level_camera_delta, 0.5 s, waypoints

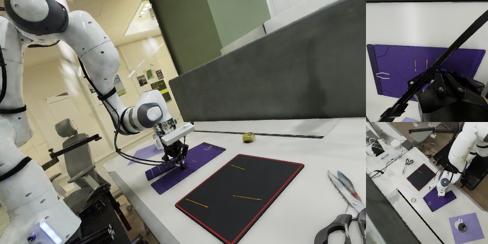R -137 335 747, 0 100 1, -85 1 -52, 0. Camera 353, -8 20 98, 93 37 0

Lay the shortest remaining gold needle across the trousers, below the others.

R495497494499501500515
